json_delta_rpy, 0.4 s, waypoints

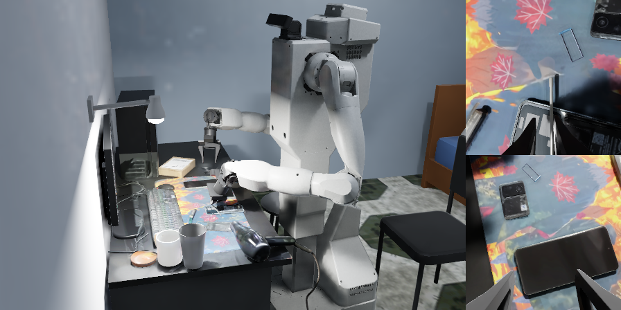R 387 -206 124, 19 46 -87, 93 -37 0, 55. L 447 45 36, 17 -53 -83, -98 -5 -17, 16. Camera 950 1706 879, -31 -89 -34, -94 33 0

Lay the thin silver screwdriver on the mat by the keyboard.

{"right": {"grip": 0.62}, "left": {"position": {"x": -1.5, "y": 0.6, "z": -17.3}, "rotation": {"roll": 0.0, "pitch": 0.4, "yaw": -0.2}, "grip": 0.19}}
